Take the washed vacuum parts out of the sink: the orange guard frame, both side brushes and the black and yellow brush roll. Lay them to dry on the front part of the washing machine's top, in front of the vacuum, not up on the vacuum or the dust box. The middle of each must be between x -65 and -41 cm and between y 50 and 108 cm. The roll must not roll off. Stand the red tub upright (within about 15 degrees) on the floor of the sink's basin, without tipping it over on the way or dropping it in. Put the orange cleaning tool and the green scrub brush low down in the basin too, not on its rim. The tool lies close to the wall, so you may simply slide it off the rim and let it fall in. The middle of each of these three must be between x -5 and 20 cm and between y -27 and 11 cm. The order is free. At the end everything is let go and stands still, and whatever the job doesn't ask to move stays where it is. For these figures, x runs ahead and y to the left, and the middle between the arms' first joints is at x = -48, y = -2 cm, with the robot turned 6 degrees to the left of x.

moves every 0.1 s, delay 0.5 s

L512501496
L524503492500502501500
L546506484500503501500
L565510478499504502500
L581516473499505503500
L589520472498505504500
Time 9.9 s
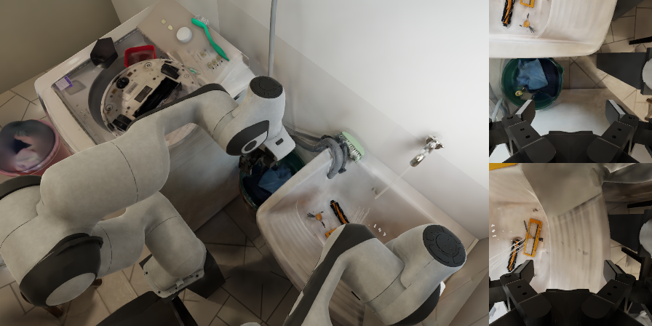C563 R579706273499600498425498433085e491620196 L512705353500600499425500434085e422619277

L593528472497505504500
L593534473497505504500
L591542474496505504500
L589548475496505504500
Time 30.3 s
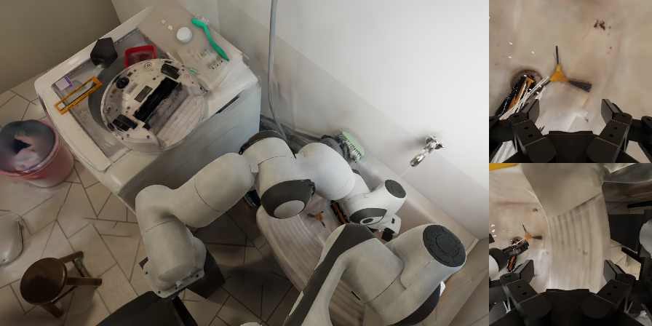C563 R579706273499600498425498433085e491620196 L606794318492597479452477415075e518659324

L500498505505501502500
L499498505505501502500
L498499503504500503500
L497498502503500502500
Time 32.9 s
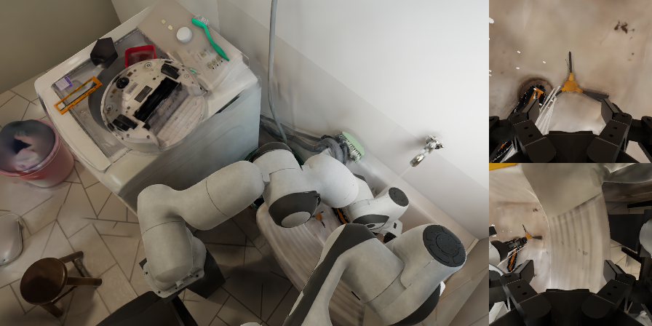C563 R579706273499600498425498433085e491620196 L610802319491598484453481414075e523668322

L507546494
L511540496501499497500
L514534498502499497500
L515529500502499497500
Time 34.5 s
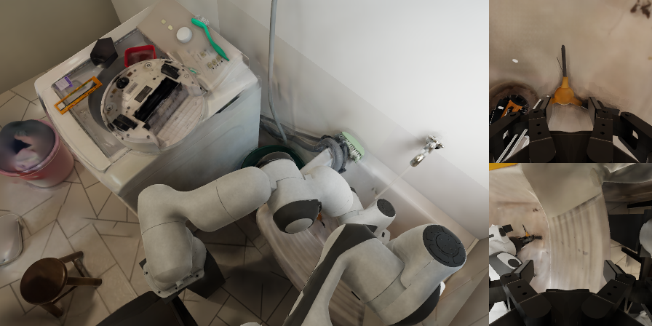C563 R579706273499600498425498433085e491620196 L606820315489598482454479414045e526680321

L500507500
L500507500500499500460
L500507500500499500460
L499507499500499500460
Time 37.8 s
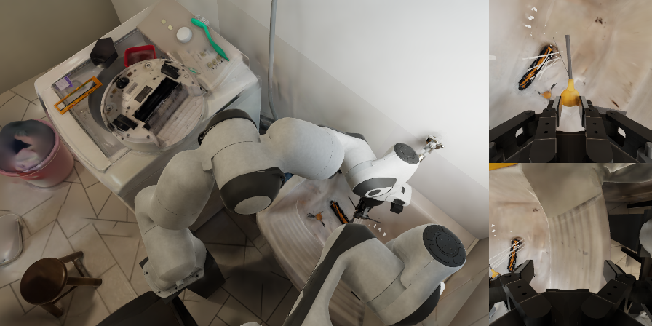C563 R579706273499600498425498433085e491620196 L595748332494599488461486409022e496629317

L411451532500492501490
L409457532500492501490
L407464532500493500490
L406469531500493501490
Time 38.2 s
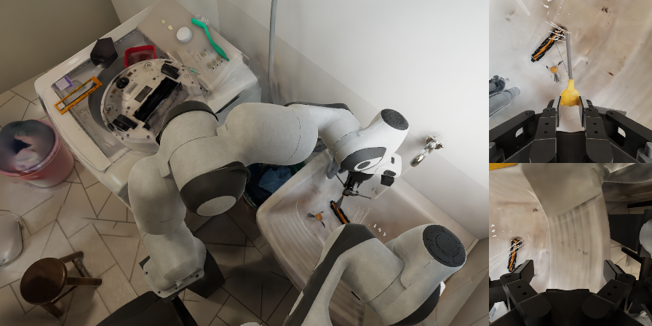C563 R579706273499600498425498433085e491620196 L580726344495599490471489405022e479619312

L405473531500493501490
L405476532501493501490
L406478532501494501490
L407479531501494501490
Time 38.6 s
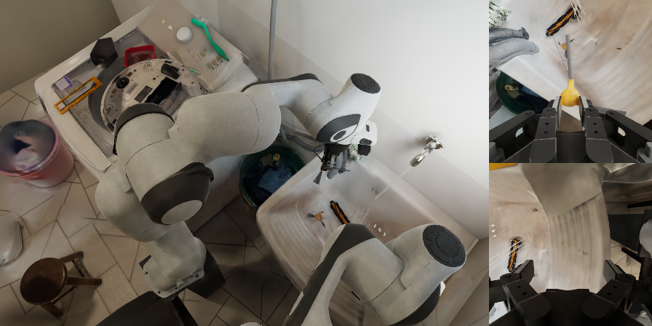C563 R579706273499600498425498433085e491620196 L560711359496600492481492402022e463613306

L408479530501494501490
L410479529501494501490
L411480528501494501490
L412481527501494500490
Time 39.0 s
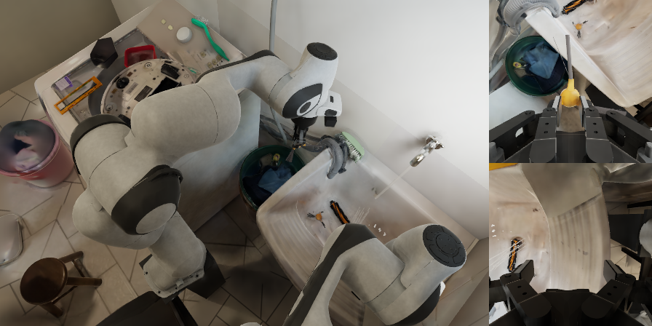C563 R579706273499600498425498433085e491620196 L537702374498600494492494401022e450612301

L412482524500493500490
L412482521500492500490
L411483518500491500490
L411483515500491500490
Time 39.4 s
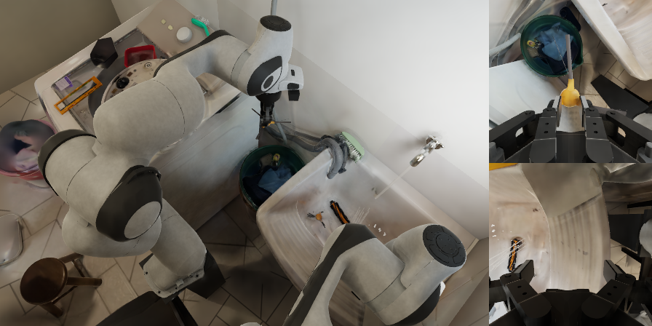C563 R579706273499600498425498433085e491620196 L512695389499600497501497400022e442612296

L410486510499490500490
L409488506499489499490
L409491501499488499490
L409493497499487499490
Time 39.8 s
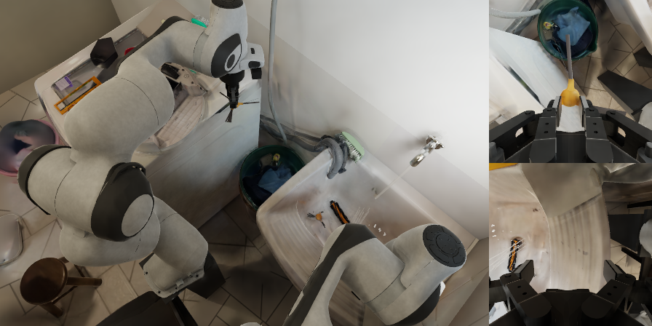C563 R579706273499600498425498433085e491620196 L487689402500600500513500401022e438613293

L410495491499487498490
L411497487499486498490
L411500483499486497490
L412502480499485497490
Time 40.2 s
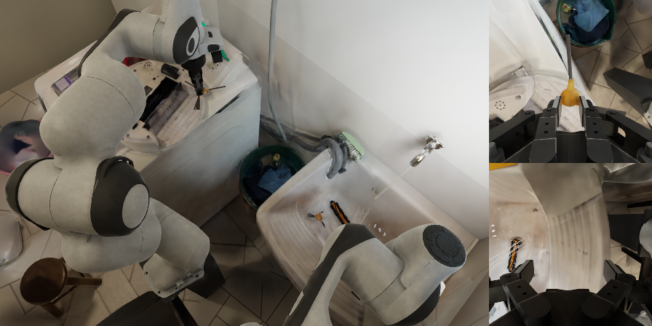C563 R579706273499600498425498433085e491620196 L460685410501600503527502404022e435613291

L414505478499485497490
L415508478499485497490
L416515480499486497490
L417522483500486497490
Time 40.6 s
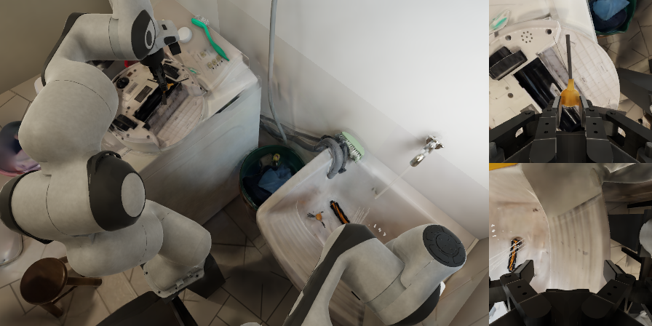C563 R579706273499600498425498433085e491620196 L432684412502600504544503410022e433614290

L420533485499488498490
L424541486499489497490
L432553488499491497490
L437561490499493497490
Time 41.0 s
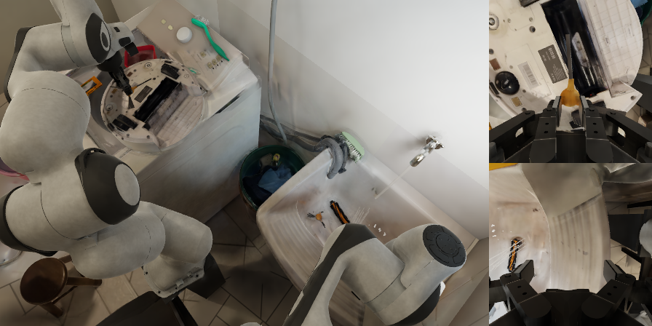C563 R579706273499600498425498433085e491620196 L404685408504600506560502420022e432614289

L445568491499496497490
L452573492498498497490
L462569493498499498490
L470565493497500499490
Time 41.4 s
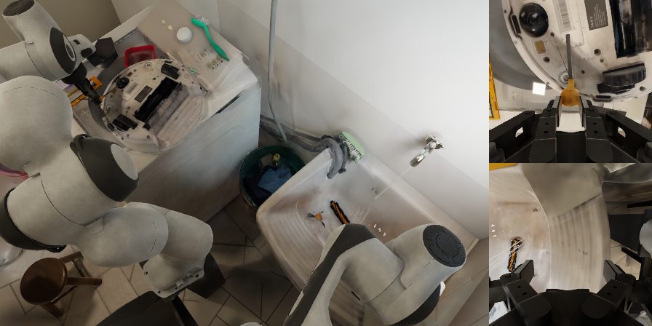C563 R579706273499600498425498433085e491620196 L378693404504600508572503431022e431614294

L481552494497501500490
L490542495498502499490
L497533496
L501527496500502497490
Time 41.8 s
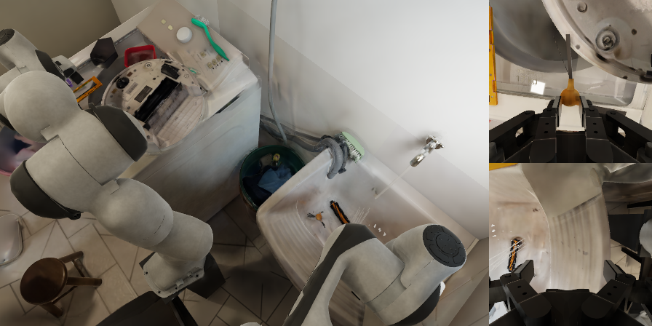C563 R579706273499600498425498433085e491620196 L360710402506599509577502436022e433614309

L503520496501501497490
L504514496501501497490
L505510495501501496490
L506507495502502496490
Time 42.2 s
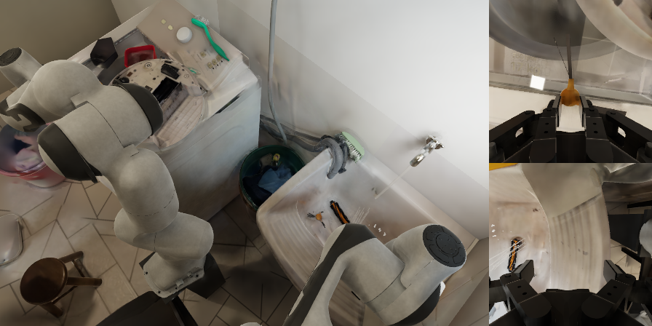C563 R579706273499600498425498433085e491620196 L353725401504600507577501436022e437617326

L507507495502502496490
L507506496502501496490
L507506496501501496490
L507505496501501497490
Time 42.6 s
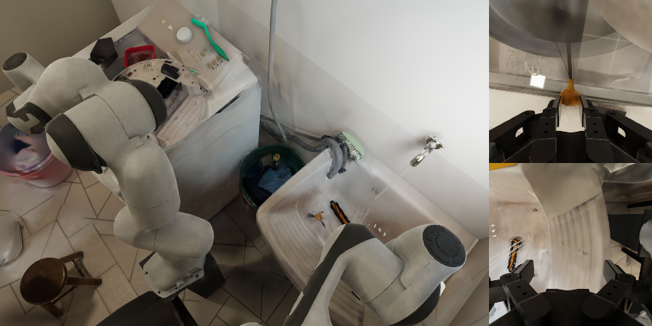C563 R579706273499600498425498433085e491620196 L352729401502600505577502436022e437619330

L506503496
L506502497
L506502497
L506502497
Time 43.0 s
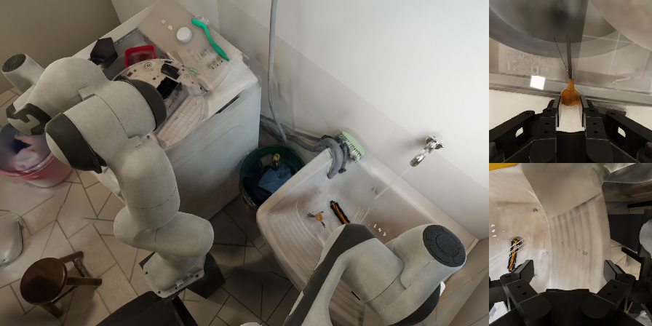C563 R579706273499600498425498433085e491620196 L352730401504600506576501436022e437619331

L506502497
L506502497
L505502497
L505502498
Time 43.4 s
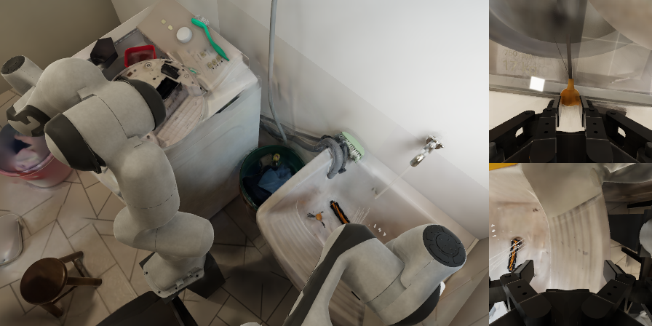C563 R579706273499600498425498433085e491620196 L353730401505600507576501435022e437619331

L504502498
L504502498
L503502498
L503502499
L502502499
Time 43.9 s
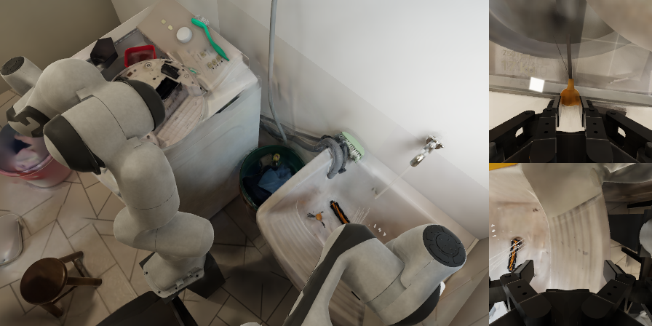C563 R579706273499600498425498433085e491620196 L353730401505600507576501435022e437619330

L502502499
L502502499499500499524
L502501499499500499524
L502501499499500499524
L501499499499500500515
L500486500500500500505
L499473501
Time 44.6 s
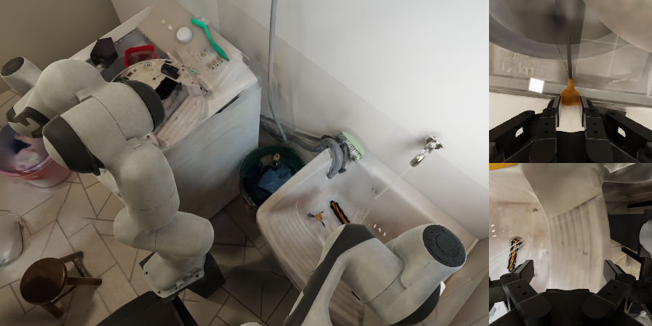C563 R579706273499600498425498433085e491620196 L353730400506600508576501435022e437619329

L508452502500505501500
L515432504500508502500
L529417507501512503500
L539411508502515503500
